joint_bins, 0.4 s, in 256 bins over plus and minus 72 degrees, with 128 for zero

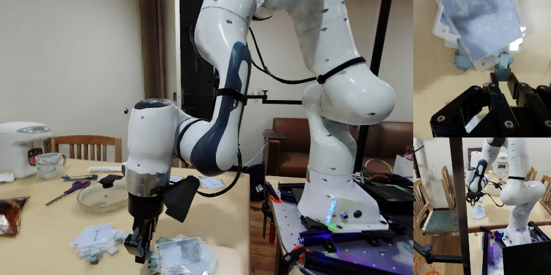R joints 14 24 10 -137 -31 166 52, 462 234 50, 14 -1 -99, -3 100 -1, 21. Camera 257 609 417, 16 -96 -23, -99 -16 1

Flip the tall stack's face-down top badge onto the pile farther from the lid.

123 122 133 126 132 124 122 0
